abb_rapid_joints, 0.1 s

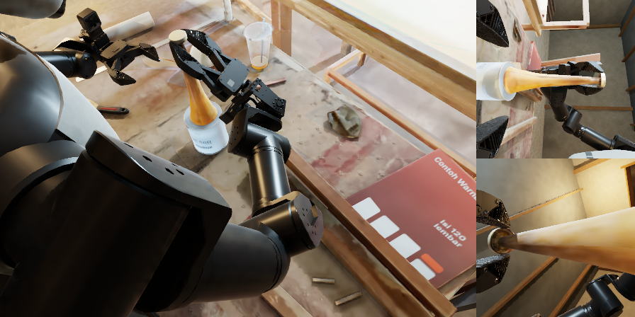R joints -28 -13 51 -70 118 28 -70, 380 117 365, -13 79 60, -99 -17 1, 38. L joints -28 52 -49 -47 73 -36 -103, 376 295 205, 0 -100 0, -100 0 0, 92. Camera 22 -374 769, 37 41 -83, 59 -80 -13
T_ROB_R: MoveAbsJ [-28.4,-12.5,51.3,-70.5,118.0,28.2,-70.4], vmax, fine, tool0;
T_ROB_R: g_MoveTo 37.9;
T_ROB_L: MoveAbsJ [-27.7,51.7,-48.9,-46.5,73.0,-36.5,-103.4], vmax, fine, tool0;
T_ROB_L: g_MoveTo 92.0;

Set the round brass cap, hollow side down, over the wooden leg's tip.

T_ROB_R: MoveAbsJ [-28.9,-12.2,51.3,-69.8,118.0,28.3,-71.2], vmax, fine, tool0;
T_ROB_R: g_MoveTo 61.1;
T_ROB_L: g_MoveTo 92.4;
